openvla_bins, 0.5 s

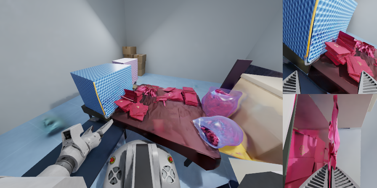R 642 384 177, 95 30 4, 27 -80 -53, 4. L -244 189 490, -1 -16 99, 94 -33 -4, 119. Base. Camera 661, 2 -85 -53

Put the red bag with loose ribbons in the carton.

207 173 94 130 160 162 0 128 128 128 128 128 128 253 128 128 128
